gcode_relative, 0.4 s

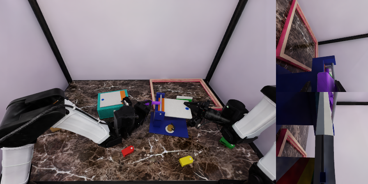R 325 -237 144, 58 81 -2, 0 2 100, 5. L 318 -46 152, 82 -56 -8, -4 -19 98, 33. Camera -89 1 581, 76 1 -65, 0 -100 -1

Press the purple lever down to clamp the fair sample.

T1 G91 G1 X-7.7 Y-10.9 Z2.3 A0.6 B0.2 C0.0 S45.3
T2 G91 G1 X1.5 Y2.2 Z5.7 A4.6 B-0.4 C-0.2 S41.7
